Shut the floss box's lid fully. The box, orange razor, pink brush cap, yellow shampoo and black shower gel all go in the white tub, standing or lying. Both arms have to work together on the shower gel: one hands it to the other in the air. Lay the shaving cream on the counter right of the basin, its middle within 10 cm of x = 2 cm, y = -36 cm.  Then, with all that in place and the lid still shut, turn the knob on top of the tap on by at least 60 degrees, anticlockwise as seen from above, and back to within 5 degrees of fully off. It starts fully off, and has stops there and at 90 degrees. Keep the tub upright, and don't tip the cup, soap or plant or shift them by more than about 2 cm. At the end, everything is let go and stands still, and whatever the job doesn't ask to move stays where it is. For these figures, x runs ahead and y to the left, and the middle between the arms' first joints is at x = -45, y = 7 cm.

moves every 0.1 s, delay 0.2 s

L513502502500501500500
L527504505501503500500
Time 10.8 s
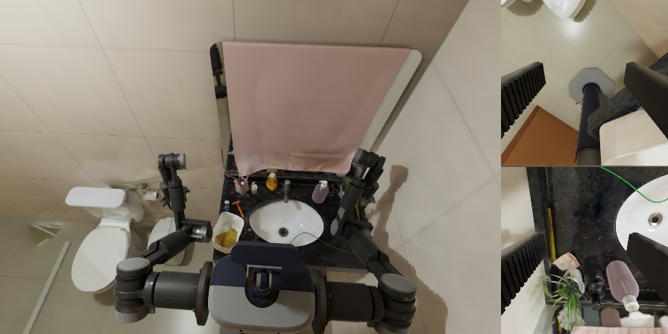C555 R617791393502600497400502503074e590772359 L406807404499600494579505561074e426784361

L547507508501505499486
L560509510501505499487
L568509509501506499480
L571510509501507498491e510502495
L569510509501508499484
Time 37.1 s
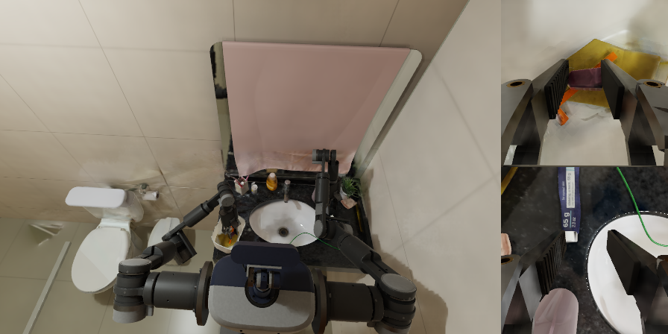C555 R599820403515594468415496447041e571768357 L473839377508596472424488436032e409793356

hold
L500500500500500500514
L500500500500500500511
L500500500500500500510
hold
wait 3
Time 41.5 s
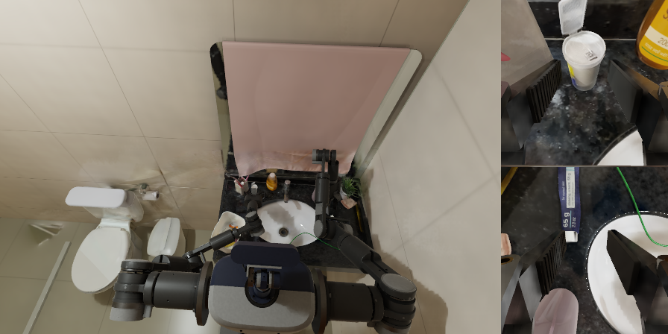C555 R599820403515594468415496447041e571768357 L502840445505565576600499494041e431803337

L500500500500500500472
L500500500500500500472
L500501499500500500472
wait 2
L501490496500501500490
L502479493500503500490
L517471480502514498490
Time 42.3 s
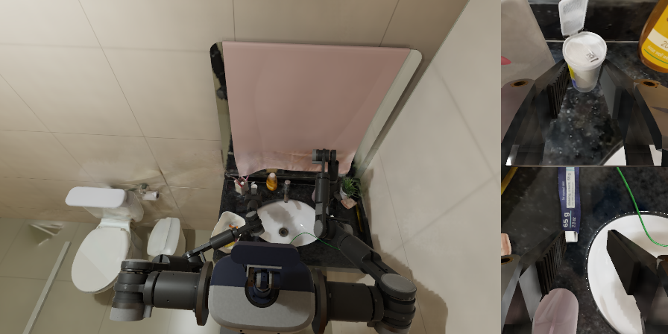C555 R599820403515594468415496447041e571769357 L502839445505564577600499494030e430803337

L531468468504524497490
R493493504505497499493 L538472463504529496490
R487485508509494498493 L542475463504531496490
R474474512516489497477 L545481468505531496490e476502503
R467465516521485496482e484518479 L550486472505531496490e485498506
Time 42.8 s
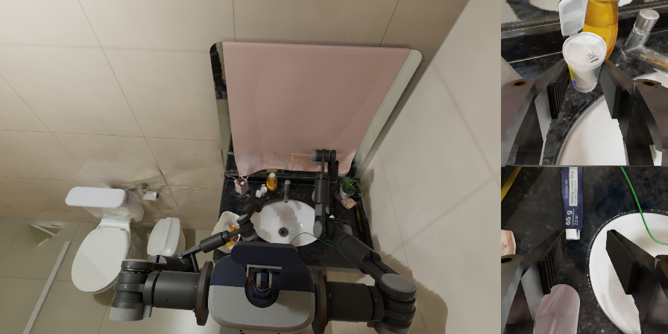C555 R598818405517595473417499445037e569770355 L517825431536560572591496458030e420805337

R457466520524483495479e488522476 L552495474504529495490
R455468523526481493493 L554497478505529496490
R451481521524482494491 L550504483504527498490e500480531
R450493520522483496500e500529470 L547506489505525498490e510477531
R462501513515488497500e511525479 L537505492502518497490
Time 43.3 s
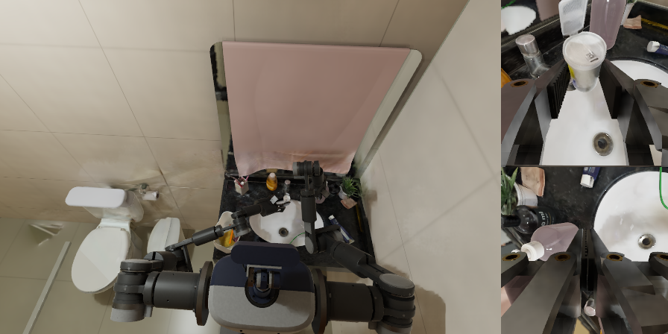C555 R579801414526595519436532430000e562779344 L546821417575551543552497415030e412801346

R477502508510492497500 L524503497502512499490
R489501504505496499500 L512501500502506500490e508493507
R497502500 L503500502e506503495
L501499499
hold
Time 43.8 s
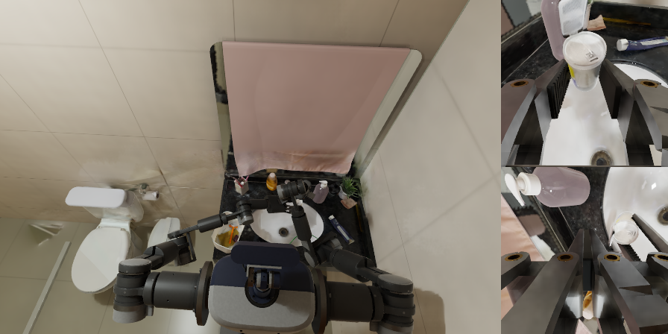C555 R563800419524587543449549429000e562788334 L559824414584548525528500404030e415792357

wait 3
R502510500
R504520501
R498519495
R492512490e507509492
R488508489e506507494
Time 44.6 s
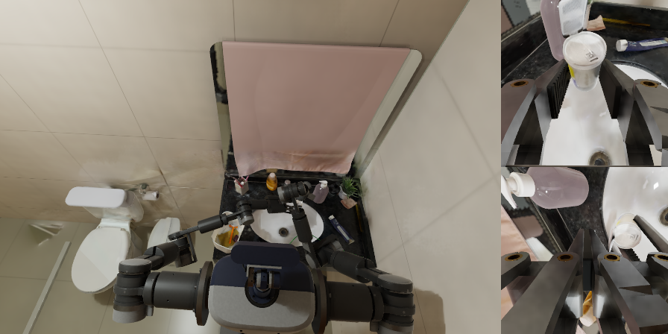C555 R564805419523587543449549429000e564790332 L560824414584548525529499404030e415793356

R490506490
R491510491
R493513492
R497513495
R500513498e509507496
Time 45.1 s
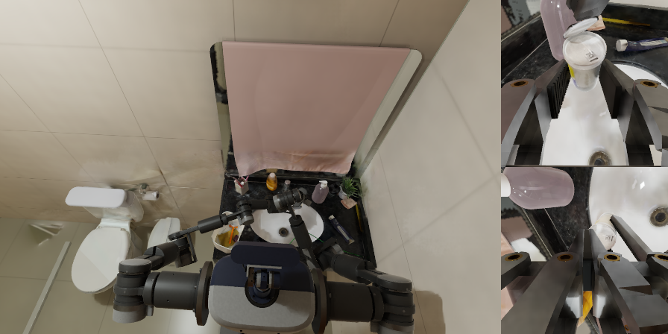C555 R560810414524587543449549429000e565793328 L560824414584548525529499404030e415793356

R502512500e511506497
R503511500
R502507500
R501503499
hold
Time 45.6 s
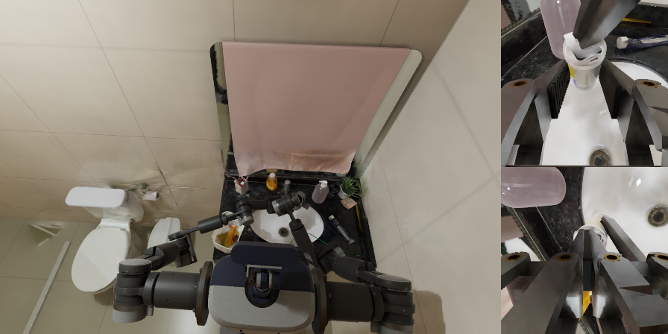C555 R559815414523587543449549429000e568796326 L559825414584548525529499404030e415793356

hold
L501498500
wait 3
R499489500500501500514
R498477499500501500505
R513473508504517504510 L489493497500501501490e499510488
R529474517508532509505 L478490494e492513485
R537478520508538511516 L463483488497504510490
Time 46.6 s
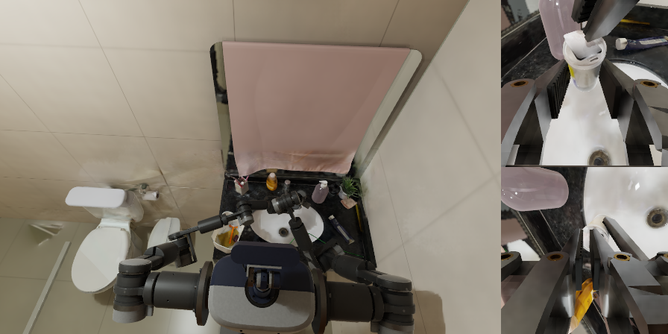C555 R561810414525587542444549433006e567794329 L558824413584548524528500404030e415792357

R540480522508540512513e506478531 L448481485496508521490
R541480522508541512519e514476535 L442473488498509524490e493467534
R547477524509541510513 L440473488498510525490e504469528
R545479523509540511519 L444473484497510523490
R542481521509540512513e513470532 L442475485498510524490
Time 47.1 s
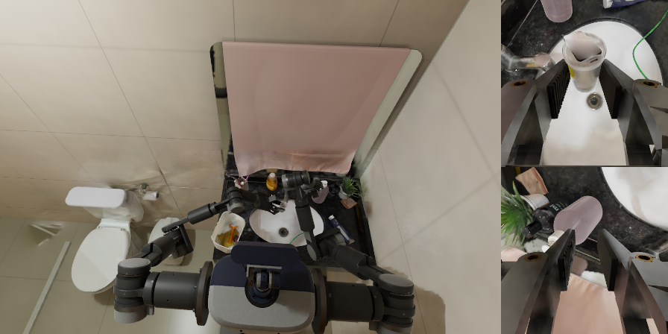C555 R581800425534588533407537497026e565783342 L534816404567574511517499401030e409785364

R540491519508540512514e519474529 L439481485498510525490e510463524
R542498520508540511508 L439483485498510525490e515470516
R536513516508538511505 L442485480497510524490
R529524512507535510500 L441487481497509524490
R519524506504526508500e512497507 L439490481497509525490
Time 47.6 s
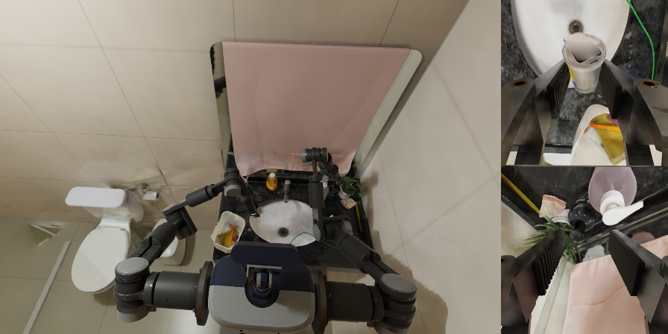C555 R602796435535591521428512568045e570770355 L501807393527596494500494400030e413767377

R512517503502517505500e512499505 L438493480497510526490e516493501
R508507502501508502500 L446509482498509522490e513512493
R502502501 L457525480498507518490
L473543487499504511490
L489555495500501504490e495541477
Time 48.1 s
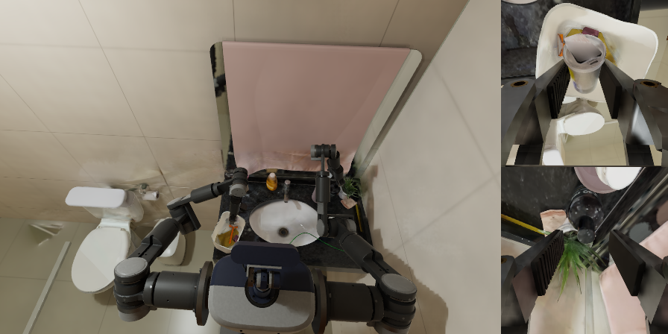C555 R610805438531594514455501589045e574768358 L472806382483598487488485402030e418762378

L491553497e496545473
L494550493
L496535496
L496522499e503522483
L498510499e506517485
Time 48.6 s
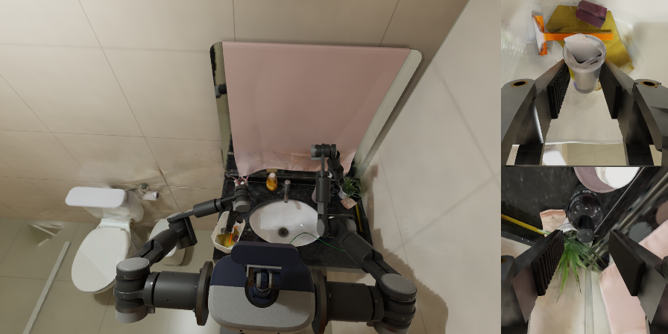C555 R610804438531594514455501590045e574768358 L466830380476596487487484402030e416778370

L502505494
hold
hold
R502508500 L500500500500500500514
R505515501 L500500500500500500514
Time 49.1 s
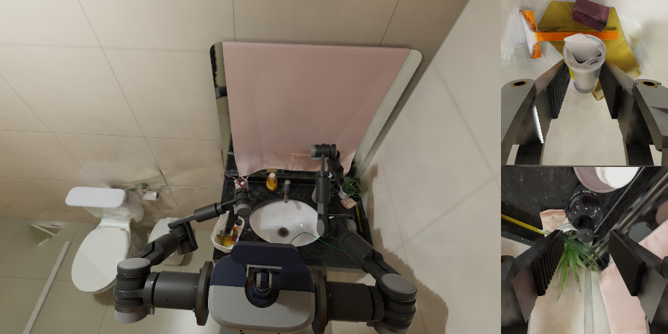C555 R610804438531594514455501590045e574768358 L464834379475596487487483402030e416783366

R507522501 L500500500500500500513e507508491
R508524502 L500500500500500500506e508510489
R507522501 L502491497
R505517501 L500480500
R503509500500500500460 L501466503
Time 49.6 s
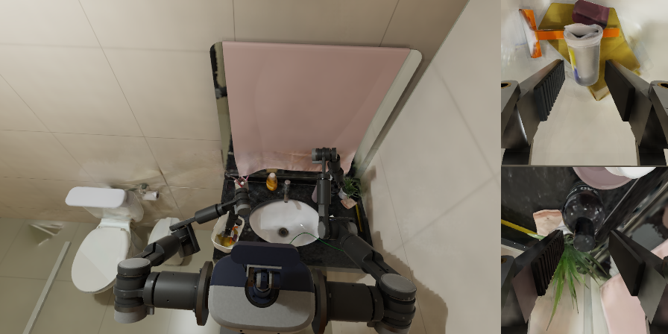C555 R613813439531594515455500589045e575771357 L464834379475596487487483402041e418784364

R501503499500500500460 L503455505e522487505
R500501499500500500466 L507452507e523481509
R500501500500500500479 L509454507
R500501500500500500479 L506465508
R500500500500500500479 L505476506
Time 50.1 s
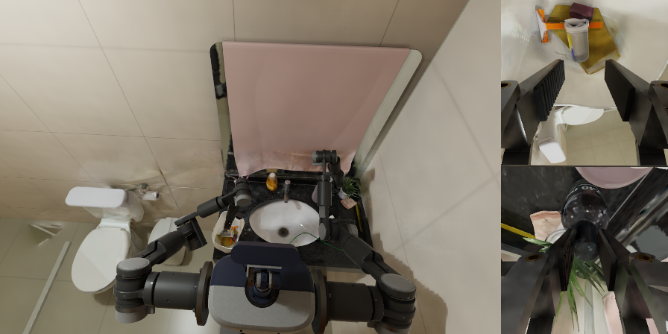C555 R614816440531594515455501589022e576772356 L466815380475596486487483402041e424778368

L502488503e498486510
L500496501e494491508
L495499504
L498500502
hold
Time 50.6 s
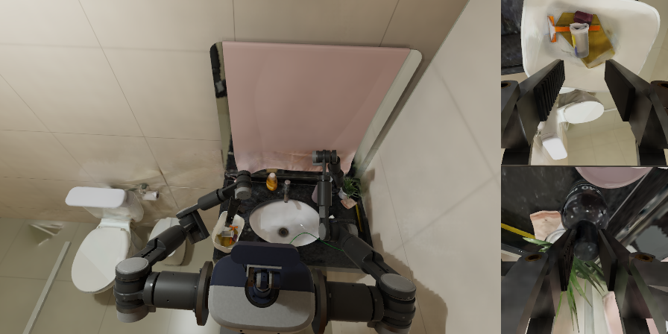C555 R614816440531594515455500589022e576772356 L468806381476596487487483402041e427770373

hold
hold
hold
hold
hold
